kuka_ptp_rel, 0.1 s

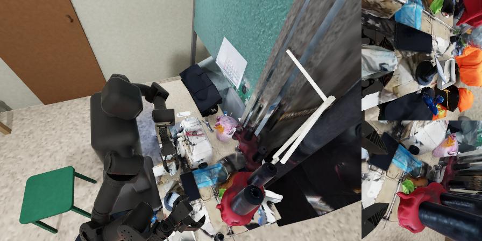R joints 36 -26 -78 -152 -27 70 71, 261 -440 193, 74 31 -59, 39 -92 1, 94. L joints -51 24 -76 -131 62 59 11, 210 -191 39, 0 -78 -63, -100 0 0, 42. Camera 143 -580 1079, 17 56 -81, 96 -29 0

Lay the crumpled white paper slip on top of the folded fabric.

L: PTP_REL {A1 0.25, A2 -0.20, A3 0.64, A4 -0.38, A5 0.63, A6 0.84, A7 0.85}
L: GRIP(28.2)
